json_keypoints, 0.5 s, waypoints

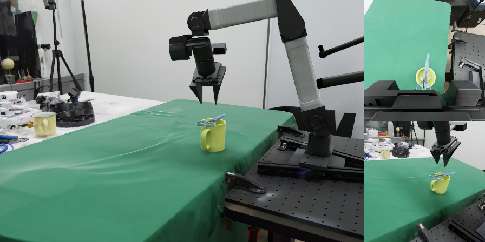R 338 34 175, 5 -54 -84, -99 -15 3, 47. Camera -94 948 383, 49 -83 -26, -86 -50 0
{"arm": {"points": [331.9, 99.0, 275.5, 371.2, 39.3, 173.6, 305.5, 29.2, 175.9]}}

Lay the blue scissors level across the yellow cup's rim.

{"arm": {"points": [330.8, 102.6, 283.8, 372.8, 43.8, 182.4, 307.9, 32.7, 183.4]}}
